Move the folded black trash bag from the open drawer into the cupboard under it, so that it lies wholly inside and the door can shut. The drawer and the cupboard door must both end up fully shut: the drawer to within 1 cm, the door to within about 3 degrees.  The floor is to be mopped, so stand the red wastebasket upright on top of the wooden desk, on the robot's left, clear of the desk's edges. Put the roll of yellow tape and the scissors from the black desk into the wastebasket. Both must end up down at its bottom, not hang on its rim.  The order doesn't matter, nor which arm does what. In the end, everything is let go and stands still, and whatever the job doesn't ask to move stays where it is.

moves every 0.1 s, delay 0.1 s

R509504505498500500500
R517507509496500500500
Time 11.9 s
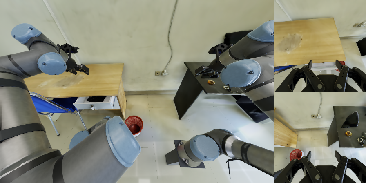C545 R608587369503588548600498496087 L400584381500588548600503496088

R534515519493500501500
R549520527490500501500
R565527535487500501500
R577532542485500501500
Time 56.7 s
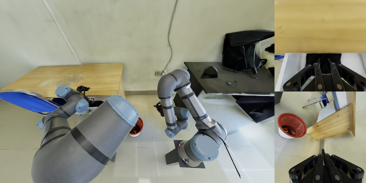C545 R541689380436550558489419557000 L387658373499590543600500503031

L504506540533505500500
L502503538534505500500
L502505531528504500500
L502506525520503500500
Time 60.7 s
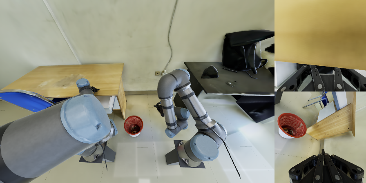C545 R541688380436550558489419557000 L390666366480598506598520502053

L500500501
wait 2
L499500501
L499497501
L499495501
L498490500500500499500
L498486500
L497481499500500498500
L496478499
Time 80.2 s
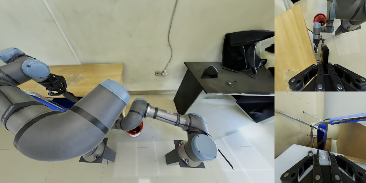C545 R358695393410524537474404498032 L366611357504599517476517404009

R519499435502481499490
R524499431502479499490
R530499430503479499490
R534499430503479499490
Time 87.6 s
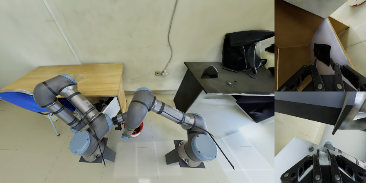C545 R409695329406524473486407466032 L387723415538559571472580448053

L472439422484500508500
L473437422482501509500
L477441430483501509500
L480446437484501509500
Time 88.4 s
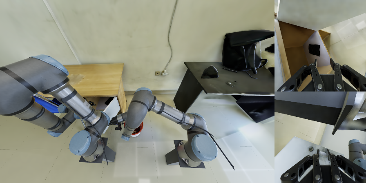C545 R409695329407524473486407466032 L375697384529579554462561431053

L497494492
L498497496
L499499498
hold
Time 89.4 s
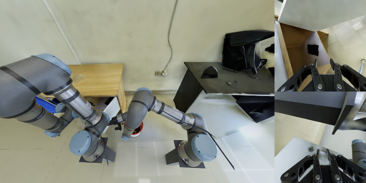C545 R409695329407524473486407466032 L374694381528581551461558429053

R486498507499503499490 L482464458484500509500
R475498513497505499490 L481447447479498511500
R466498517496507498490 L482434441476497512500
R455498524495509499490 L491420446477493510500
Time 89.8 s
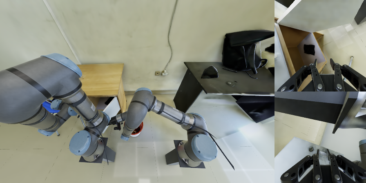C545 R407695330406524475485407467032 L370686372522589541458546422053

R500500500500500500490 L500500500500500500500
R500500500 L500500500500500500500
R508500495 L502516510504502498500
R512500493 L502515508504502499500
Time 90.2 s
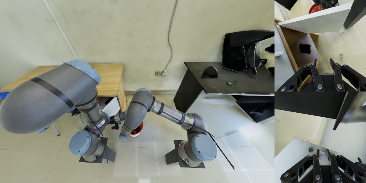C545 R403694331406524477484406469032 L368677365517593532458536417053

R509500494 L501509504
R506500496 L501505502
R504500497 L501503501
R502500498 L501502500
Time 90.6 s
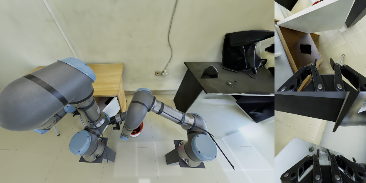C545 R405695330406524476485407468032 L368680367518592534457538418053

hold
hold
hold
hold
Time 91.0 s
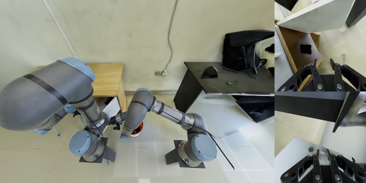C545 R406695330406524476484407468032 L368680367518592534457539419053

hold
R496500500499501500514 L500493495498500500500
R493500502499502500512 L500487489496500501500
R489500504 L500473481492500503500
R485500506498503500500 L500460475490499505500
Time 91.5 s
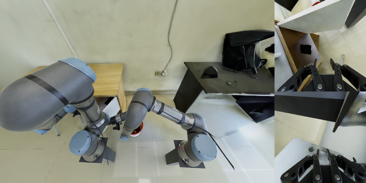C545 R405694330406524476484407468033 L368679366518593533457538418053

R480502509498504499479 L503446474488495505500
R477505514497505498470 L506434475487491505500
R467506520496507498460 L509433481489488503500
R459506525495509498460 L510435486491487503500
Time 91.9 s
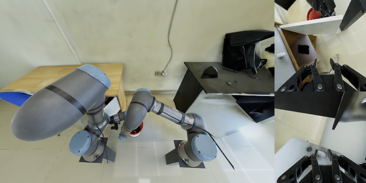C545 R401694332405524479483406470038 L369668360514596525459528413053

R451501531495511499468 L509448491493488502500
R446501536495512499467 L508459495495491501500
R445501542495514499467 L505473497497494501500
R446501546495515500490 L503484499498496501500
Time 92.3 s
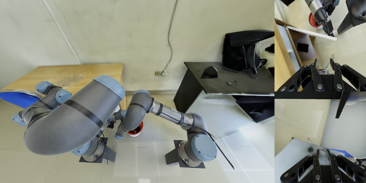C545 R390695339404525486479405476033 L371654357510598520467522408053

R448501550496516500490 L502491499
R450501553496517500490 L501495500
R454501556497518500490 L500497500
R456501558497518500490 L500498500
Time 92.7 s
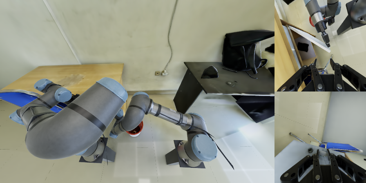C545 R377695351403525497476405482033 L371652357509598519469520407053

R460501561497518500490
R463501563497519501490
R467501565497519501490
R471501566497520501490
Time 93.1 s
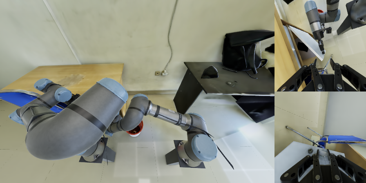C545 R367695366404525512474404488033 L371651357509598518469520407053

R476501564498519501490
R480501562498518500490
R484501556498516500490
R488501551499514500490
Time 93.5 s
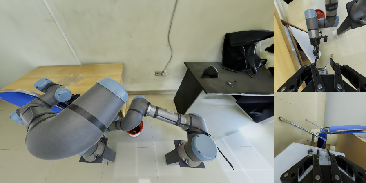C545 R362695379406524525473404493033 L371651357508598518469520407053

R491501543499512501490
R493501536499510501490
R495501527499508501490
R497501520499506500490
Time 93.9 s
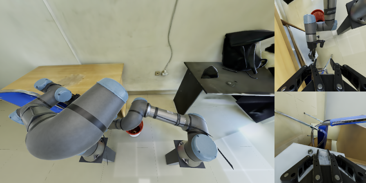C545 R359695392410525536473404498033 L371651357508598518469520407053

R498501513500504500490
R498501507
R499500504500501500520
R500500501500501500520
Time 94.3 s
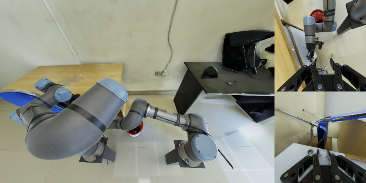C545 R358695396412525539473404499033 L371651357508598519469520407053

R500500500500500500520
R500500500500500500520
R500501500500500500515
R501502502
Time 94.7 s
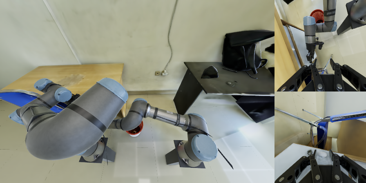C545 R358694396411525540473404499053 L371651357509598519469520407053

R501503502
R501502502
R501502501
R501503501
R500503500
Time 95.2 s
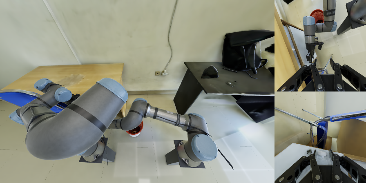C545 R358694396411524540473404499053 L371651357509598519469520407053

R500503500
hold
hold
hold
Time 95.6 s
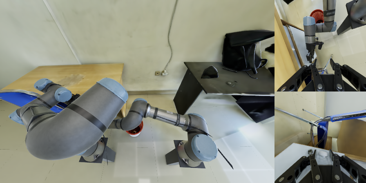C545 R358695396412525540473404499053 L371651357509598519469520407053

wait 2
R500499502
R500499504
R500499506
R500500508
R500500507
R500500507
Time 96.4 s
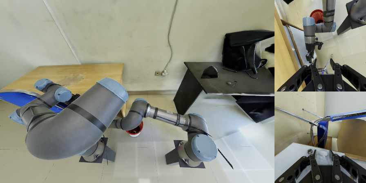C545 R358695397412525540473404499053 L371651357509598519469520407053

R500500505
R500500504
R500500502
hold
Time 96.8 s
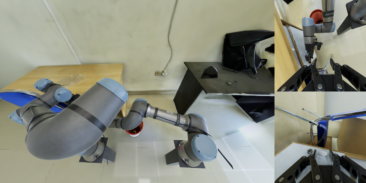C545 R358695398412525540473404499053 L371651357509598519469520407053

hold
hold
R510498496
R518495491
R534490483500501500500
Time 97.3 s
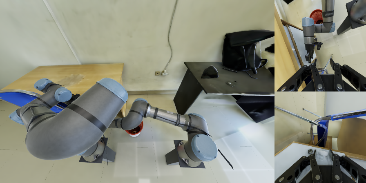C545 R358695398412525540472404499053 L371651357509598519469520407053

R546483476
R563484472
R576486470
R589489470
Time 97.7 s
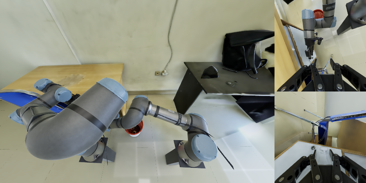C545 R366694394412525540472404500053 L371651357509598519469520407053

R598492470
R603493472499501501500
R607494474498502501500
R609493477497503501500
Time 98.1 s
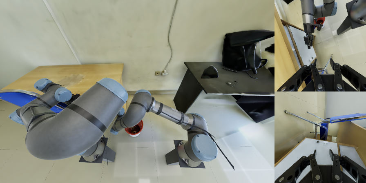C545 R391692386412525540472404500053 L371651357509598519469520407053

R610492479496505500500
R611490482494506500500
R612488485493508500500
R612487488491509500500
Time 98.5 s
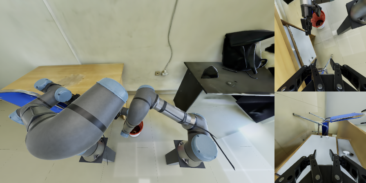C545 R417691381414527543472404504053 L371651357509598518469520407053

R612486491490510500500
R612485493489511499500 L509505499500497500500
R612485494488512499500 L518510498500494500500
R612485495487512499500 L537519496499488501500
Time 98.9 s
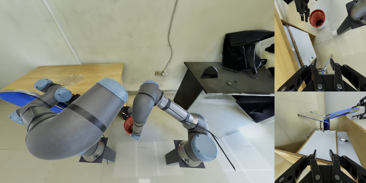C545 R444689379417531547472405514053 L372652357508598519470520407053

R612485495487512499500 L552527494498482502500
R612485495487513499500 L569536491498476503500
R612485495487513499500 L581543489497472504500
R612485495487513499500 L589547488497470504500
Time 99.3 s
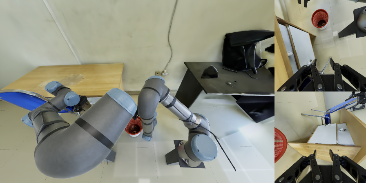C545 R468686377422537551473407526053 L381656356506598518480519404053

R612485495487513499500 L594550486498470504500
R612485495487512499500 L596551485498471504500
R612485495488512499500 L596552484498472504500
R611485495488512500500 L596552483498473504500
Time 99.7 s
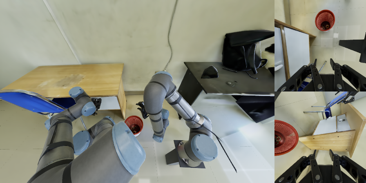C545 R495683376428543555475411538053 L403668353498599516503516401053

R611485494488513500500 L597553483498475503500
R611486494487513500500 L597553482498477503495
R611486493487513499500 L597554481498478503495
R611486493487512499500 L597555480498480503495
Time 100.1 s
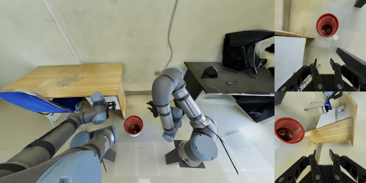C545 R525680375435550557480416551053 L429682350492599512527514405053

R611486493487512499500 L597555479498482503490
R610487493487512499500 L597555480498483503500
R610487493487512499500 L597556480498484503500
R600488493489511500500 L597556479498484503500
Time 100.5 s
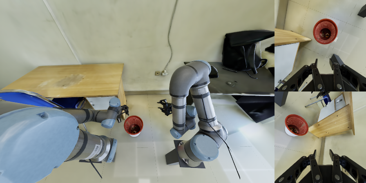C545 R552677374442558557485423562053 L452694345488599508541513410047

R590488493490510500500 L596557479498484502504
R571490494492508500500 L596557479498484502505
R554492495494506500500 L596557479498484502505
R535494497496504500500 L594562481498485502505
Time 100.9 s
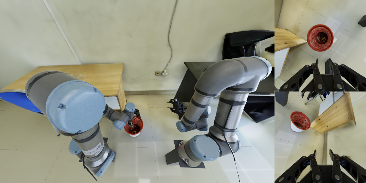C545 R574675373447563557490429570053 L475708341485599505553512416045

R520496498498503500500 L591566482498485502500
R510497499 L577577488498487502500
R505498499 L564586493498489502500
R502498499 L543586499499492501500
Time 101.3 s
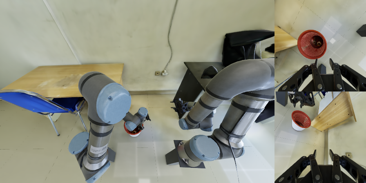C545 R581674372449565557492431572053 L497723337483599501562511423048

L526583504499494501500
L513568505500496500500
L504553506
L501535504
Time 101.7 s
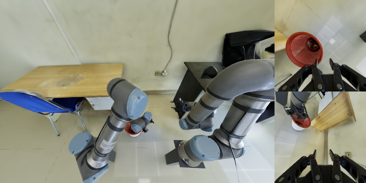C545 R581674372449565557492431572053 L505742337482598499567511426048

L499521503
L499511501
L500506501
L500503500
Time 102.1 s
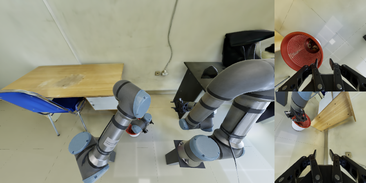C545 R581674372449565557492431572053 L505749338482598499567512427048

hold
hold
hold
hold
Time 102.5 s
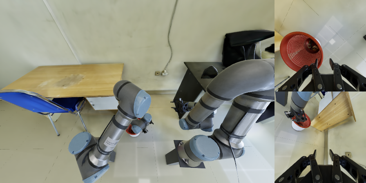C545 R581673372449565557492431572053 L505749338482598499567511427048

hold
L498508500
L495517501
L492528501
L490537501
L490541501
L490542500
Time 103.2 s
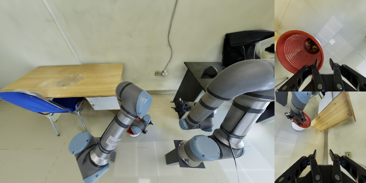C545 R581674372449565557492431572053 L503755338483598499568511427048

L492537500
L493532500
L495522500
L497514500
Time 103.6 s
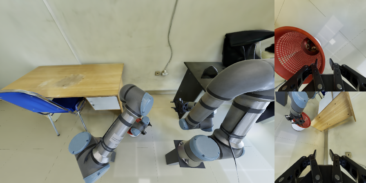C545 R581674372449565557492431572053 L501764338483598499568511427048

L498507500500501501460
L499503500500501501460
L500501500500501501460
hold
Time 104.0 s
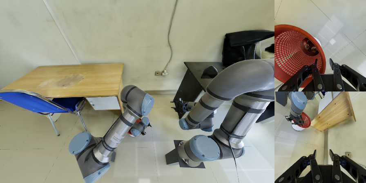C545 R581674372449565557492431572053 L501767338482598499567512427044

L500499500500500500460
L500498500500500500475
L500498499499500499485
L500498499499500499486
